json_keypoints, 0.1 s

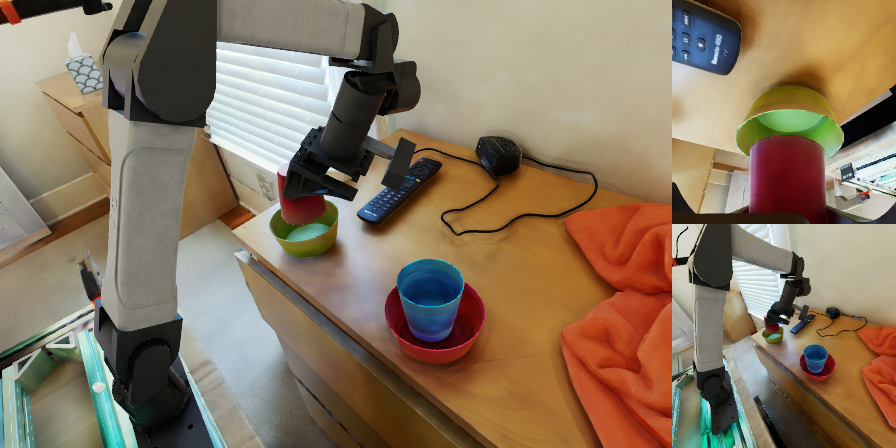R 297 165 123, -31 37 -88, -77 -63 1, 60. Camera 100 -357 453, 34 71 -61, 83 -54 -17
{"arm": {"points": [334.5, 121.2, 227.7, 328.4, 190.9, 122.3, 266.3, 139.9, 122.8]}}

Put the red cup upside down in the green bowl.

{"arm": {"points": [334.8, 121.8, 216.5, 315.0, 178.9, 111.0, 284.6, 153.9, 110.5]}}
